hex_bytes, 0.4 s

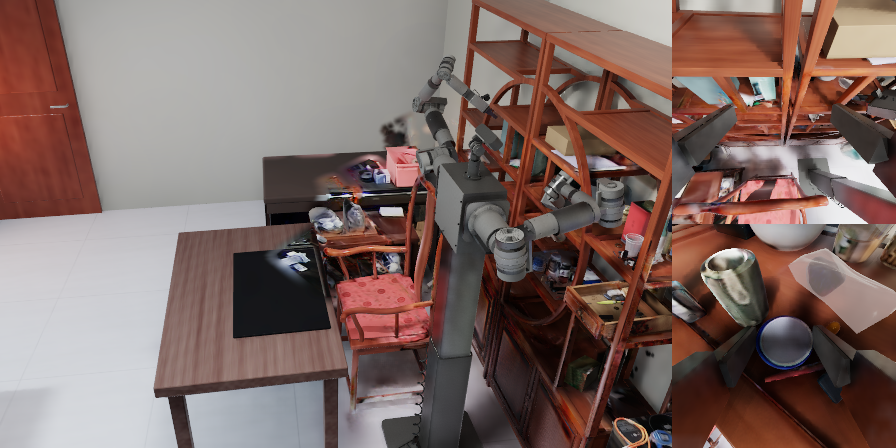R 998 1201 2177, 56 62 56, 70 0 -71, 45. L 702 877 2529, 78 62 8, 13 -3 -99, 80. Camera 1428, 0 50 87, 100 0 0

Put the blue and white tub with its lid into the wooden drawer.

8797F7765800800800890800800800800800800006
